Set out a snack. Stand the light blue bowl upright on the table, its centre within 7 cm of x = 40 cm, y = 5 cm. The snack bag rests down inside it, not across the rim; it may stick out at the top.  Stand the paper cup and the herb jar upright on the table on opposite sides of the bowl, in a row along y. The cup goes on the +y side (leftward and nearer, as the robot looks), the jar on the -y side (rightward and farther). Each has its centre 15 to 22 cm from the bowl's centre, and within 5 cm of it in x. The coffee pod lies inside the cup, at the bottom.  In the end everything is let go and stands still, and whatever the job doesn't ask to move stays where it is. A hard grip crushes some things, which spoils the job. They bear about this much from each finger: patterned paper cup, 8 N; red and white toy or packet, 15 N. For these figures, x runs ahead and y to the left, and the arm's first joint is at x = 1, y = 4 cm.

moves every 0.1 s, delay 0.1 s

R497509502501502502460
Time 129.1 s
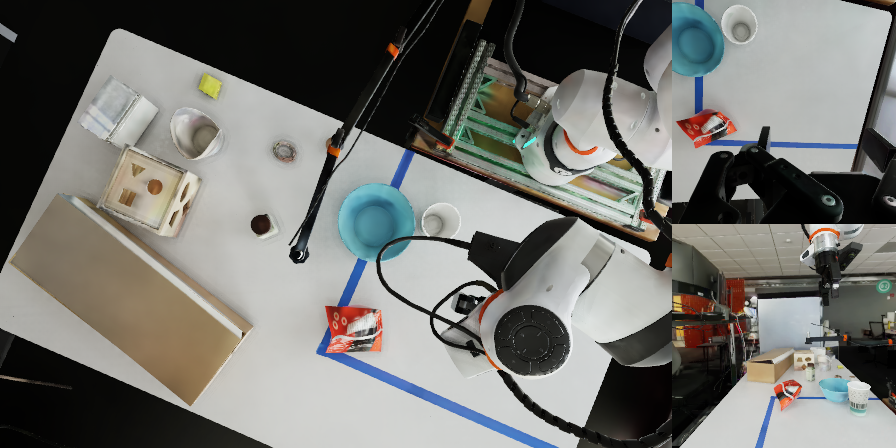C586 R567720233520598499594480471088e628652328

R494517504503504504460
R485541508507509508460
R477561513511513513470
R472578516515516515480
R470587519517518516491
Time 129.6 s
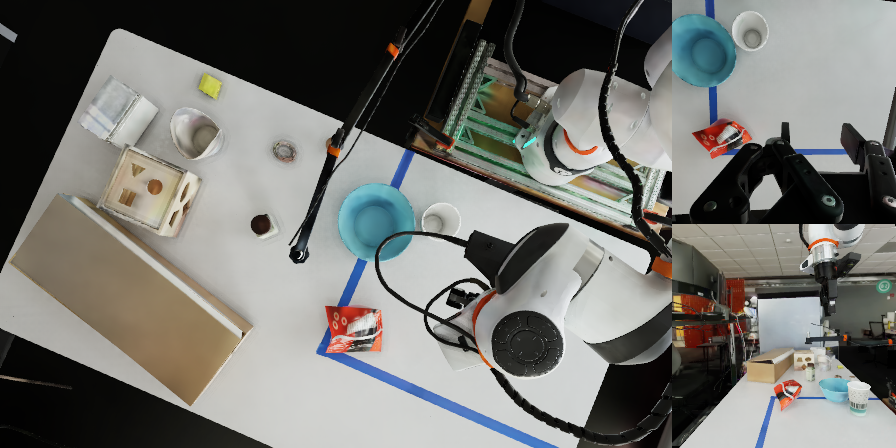C586 R562734236512599506591492460044e627651324

R470589519518519516500
R469589520518519516500
R468588519519519514500
R467587519520519513500
R466586518521519512500
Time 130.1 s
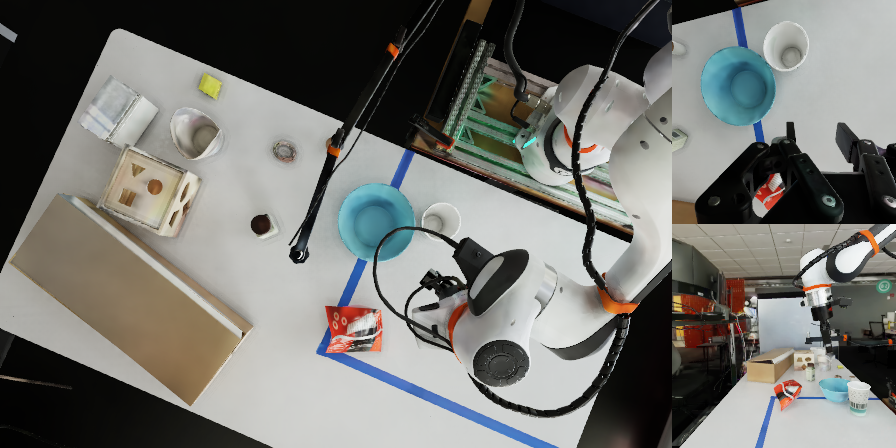C586 R553764243499596527580517442045e621650310

R466587516521519511500
R468578513519517509500
R470570510517515508500
R475551507512510506500
R480535504508507504500
